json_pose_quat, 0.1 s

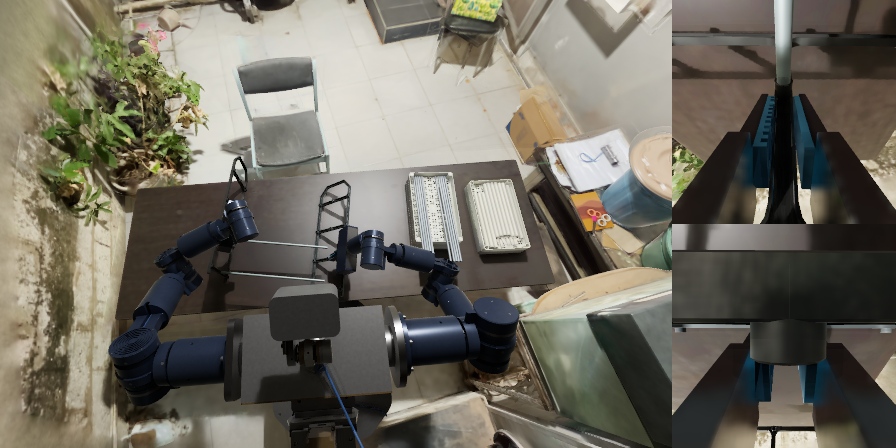R 328 -50 91, 7 42 -90, -99 15 0, 11. L 416 341 176, 6 41 -91, -99 16 1, 11. Camera 1 -48 1277, 37 -2 -93, -8 -100 -1
{"right": {"position": [0.328, -0.050, 0.091], "rotation": [0.167, -0.636, 0.739, 0.143], "gripper": 0.011}, "left": {"position": [0.416, 0.341, 0.176], "rotation": [0.157, -0.634, 0.744, 0.140], "gripper": 0.011}}

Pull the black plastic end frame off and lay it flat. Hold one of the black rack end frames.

{"right": {"position": [0.333, -0.046, 0.078], "rotation": [0.215, -0.626, 0.727, 0.185], "gripper": 0.000}, "left": {"position": [0.416, 0.341, 0.177], "gripper": 0.000}}
